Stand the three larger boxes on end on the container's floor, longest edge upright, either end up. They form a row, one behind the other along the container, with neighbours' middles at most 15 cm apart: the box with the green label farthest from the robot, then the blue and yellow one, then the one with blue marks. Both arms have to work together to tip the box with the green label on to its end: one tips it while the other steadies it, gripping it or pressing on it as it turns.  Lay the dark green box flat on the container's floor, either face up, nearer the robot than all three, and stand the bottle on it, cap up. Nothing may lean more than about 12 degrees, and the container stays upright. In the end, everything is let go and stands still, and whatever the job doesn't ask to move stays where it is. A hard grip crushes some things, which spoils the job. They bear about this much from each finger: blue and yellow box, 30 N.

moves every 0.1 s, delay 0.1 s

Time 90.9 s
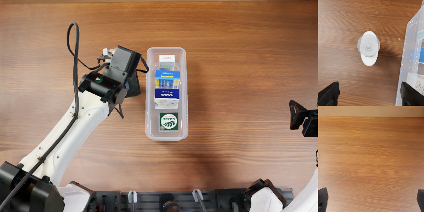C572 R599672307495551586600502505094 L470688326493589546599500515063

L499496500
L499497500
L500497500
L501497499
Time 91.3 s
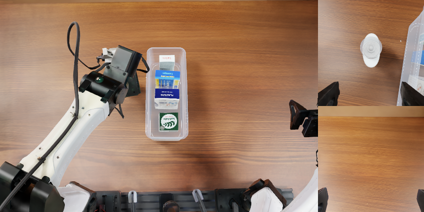C572 R599672307495551586600502505094 L469687326491588547599501516063

L501497499
L501497500
L500497500
hold
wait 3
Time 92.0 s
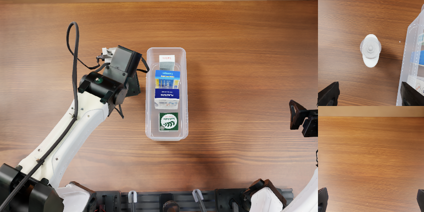C572 R599672307495551586600502505094 L469686326491587548599501516063

hold
L499511510
L498521520
L497535524
L494547519495501502500
L494544509494501502500
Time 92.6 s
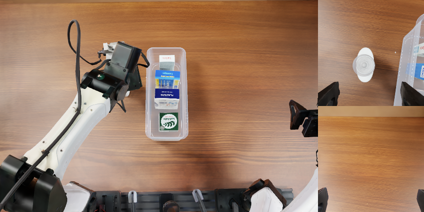C572 R599672307495551586600502505094 L470689333493585552599498517063

L494544503493501502500
L494541502494501502500
L493541501494501502500
L493539498493501502500
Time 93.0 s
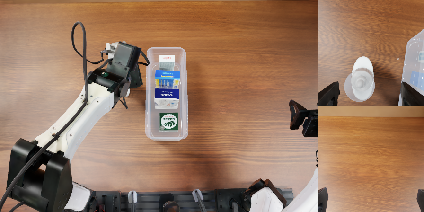C572 R599672307495551586600502505094 L470696337493585552599498517063

L493535497493501502500
L494532497494501502500
L494531497494501502500
L494530496494501502500
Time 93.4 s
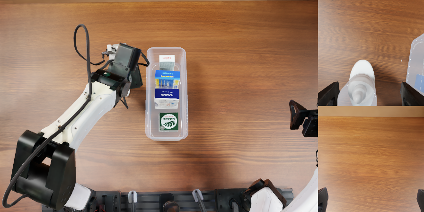C572 R599672307495551586600502505094 L470700339493585551599498517063

L493531496494501502500
L493530496495501502500
L493528495494501502500
L493525494494501502500
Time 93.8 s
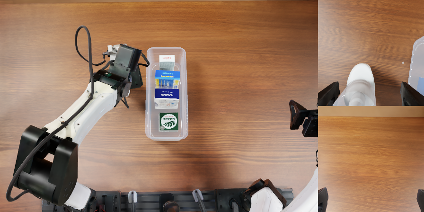C572 R599672307495551586600502505094 L470703340493585552599498517063

L493523494494501501500
L494522494495501501500
L494522494495501501500
L494522493495501502500
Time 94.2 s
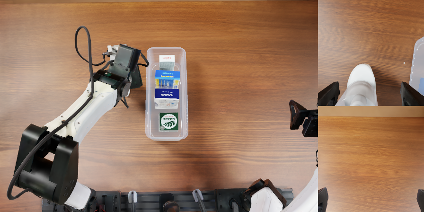C572 R599672307495551586600502505094 L469704340493586551599498517063

L495518493495501502500
L498510497497501501500
L499503499
L500501500
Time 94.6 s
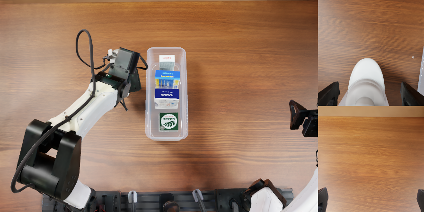C572 R599672307495551586600502505094 L468709338492588547599501516063

hold
hold
L500501500500500500495
L500501500500500500495
L500500500500499500494
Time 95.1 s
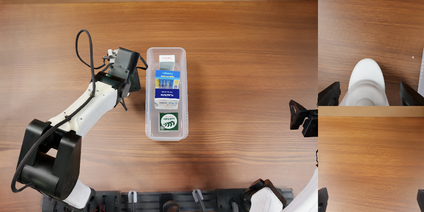C572 R599672307495551586600502505094 L468709338492588547599501515060

L500500500500499500494
L500500500500499500494
L500500500500500500494
L500500500500500500494
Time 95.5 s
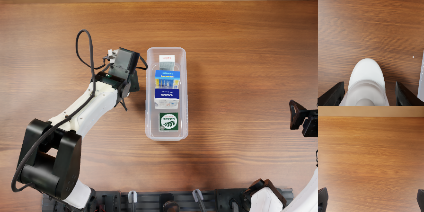C572 R599672307495551586600501505094 L468709338492588547599501515051

L500500500500500500494
L500499500500500500494
L500499500500500500494
L500499500500500500494
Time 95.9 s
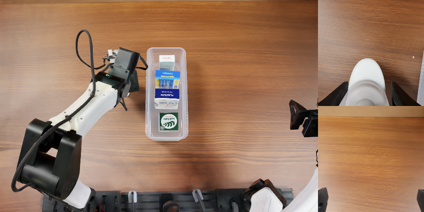C572 R599672307495551586600501505094 L468709338492588547599501515043

L500500500500500500494
L500499500500500500494
L500500500500500500494
L500499500500500500494
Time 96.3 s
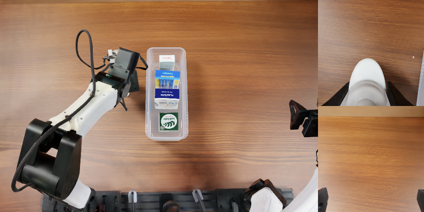C572 R599672307495551586600501505094 L468709338492588547599501515034

L500499500500500500495
L500499500500500500495
L500499500500500500507
hold
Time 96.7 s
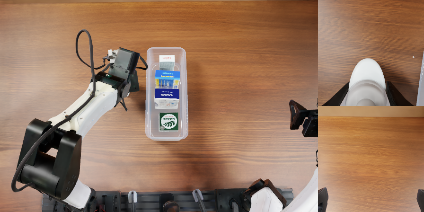C572 R599672307495551586600501505094 L468709338492588547599501515034

hold
hold
L500486500
L500472500
L509451496502506499500
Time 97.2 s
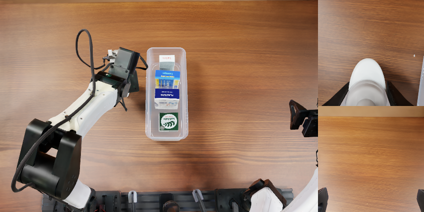C572 R599672307495551586600501505094 L468709337491589544599502515034

L518432496506512497500
L527417496510518495500
L526433501511516495500
L530439495509518496500
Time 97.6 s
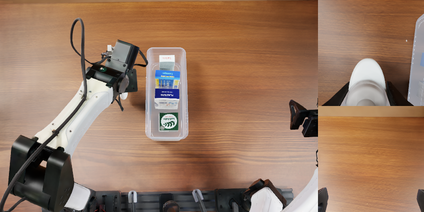C572 R599672307495551586600501505094 L469695332495591542600503507034

L531453486505519498500
L537454481506520497500
L539453481508520496500
L539461478507519496500
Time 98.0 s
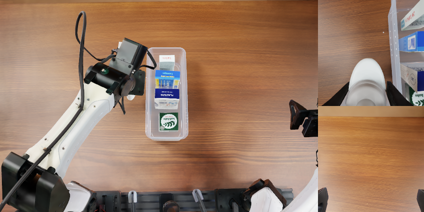C572 R599672307495551586600501505094 L478686326502591542599502489034

L539469476507518496500
L539474473506517496500
L527478481505512496500
L526482480505511496500
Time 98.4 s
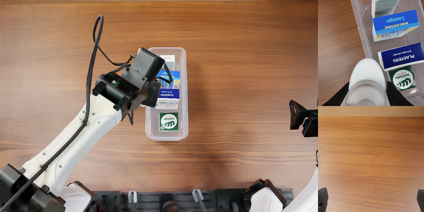C572 R599672307495551586600501505094 L488681319510590542596502473034

L525485479504510497500
L528486476504511497500
L522488478504510498500
L515489484503507498500
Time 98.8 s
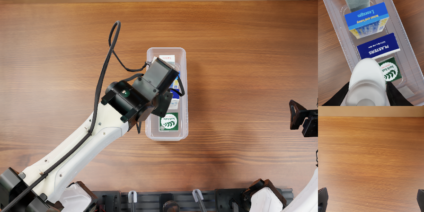C572 R599672307495551586600501505094 L497679312517589541592501461034

L511489487503505498500
L510489488503504498500
L511489488503505497500
L509489489504504497500
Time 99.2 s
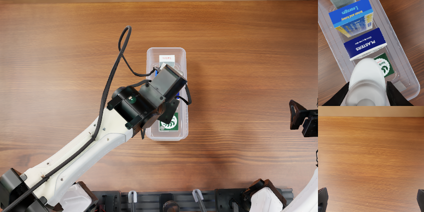C572 R599672307495551586600501505094 L501679309519590540590501456034

L508489490504503497500
L509489491503503497500
L509489492503503497500
L508488493504502497500
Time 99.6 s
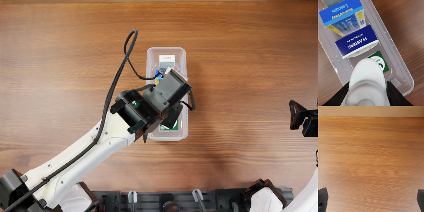C572 R599672307495551586600501505094 L503679306521590539588501452034

L506488494503502497500
L504488496503501497500
L502489498503500497500
L502488498504500497500
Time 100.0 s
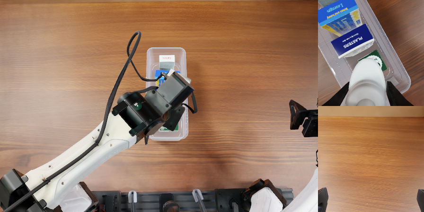C572 R599672307495551586600501505094 L505679305521590539587501451034

L502488498503500497500
L502489498503500497500
L502490499503500497500
L501492499503500498500
L501496500
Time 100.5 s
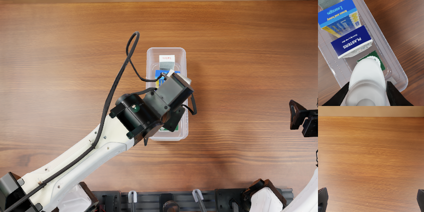C572 R599672307495551586600501505094 L505677304523589540587500450034

L501499501
hold
hold
hold
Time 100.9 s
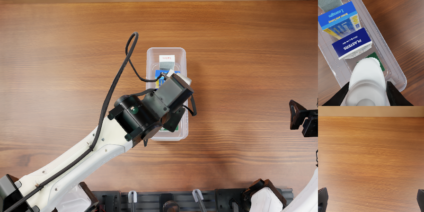C572 R599672307495551586600501505094 L505676304524588542587500450034

hold
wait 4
L500512500
L501523500
L500535499
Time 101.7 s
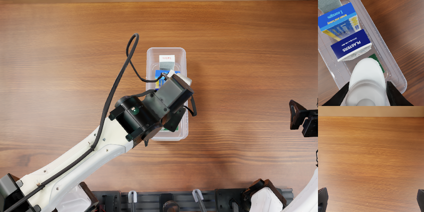C572 R599672307495551586600501505094 L506678305524587543587500450034

L499537499
L499534498
L499530499
L500526500
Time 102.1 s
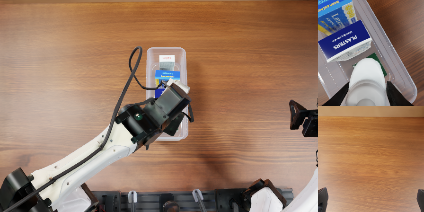C572 R599672307495551586600501505094 L506688305525587543587500450034

L500524500498500502500
L500523500497500503500
L500520500497500503500
L500518500
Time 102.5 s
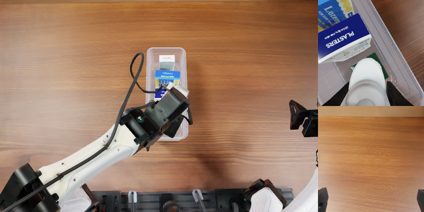C572 R599672307495551586600501505094 L506695305525587543587500450034

L500516500
L500516500
L499517500
L499516500
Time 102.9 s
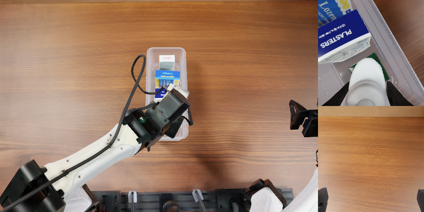C572 R599672307495551586600501505094 L506698305525587543587500450034

L499513500
L499510500
L499508500
L499508500
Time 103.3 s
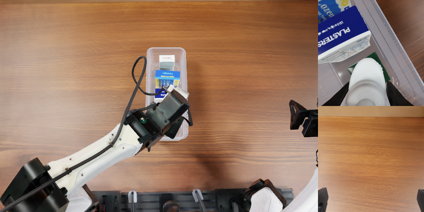C572 R599672307495551586600501505094 L506699305525587543587500450034

L499508500
L499508500
L499506500
L499503500
hold
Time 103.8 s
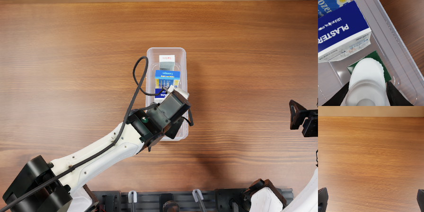C572 R599672307495551586600501505094 L506701305523588542587500450034

hold
hold
L500501500500500500516
L500501500500500500516
L500501500500500500509
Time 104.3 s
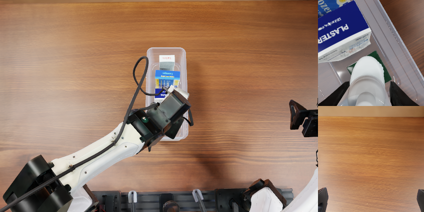C572 R599672307495551586600501505094 L506701305524588542587500450045

hold
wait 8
L497487495
L494474491
L492450485
